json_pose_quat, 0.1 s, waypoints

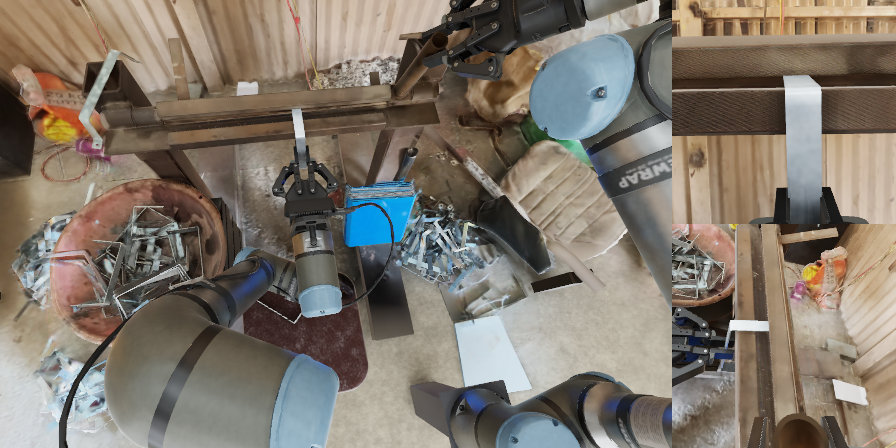R 594 -195 934, 33 64 -70, 93 -9 36, 31. L 600 0 687, 100 -2 7, -2 -100 0, 18. Camera 228 23 1286, 33 -11 -94, -16 -99 6
{"right": {"position": [0.594, -0.195, 0.934], "rotation": [0.110, -0.635, -0.666, -0.374], "gripper": 0.031}, "left": {"position": [0.600, 0.000, 0.687], "rotation": [0.006, 0.681, -0.008, 0.732], "gripper": 0.018}}

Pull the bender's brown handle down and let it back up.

{"right": {"position": [0.574, -0.195, 0.924], "rotation": [0.072, -0.613, -0.671, -0.412]}, "left": {"position": [0.600, 0.001, 0.688], "rotation": [0.004, 0.685, -0.006, 0.729], "gripper": 0.000}}
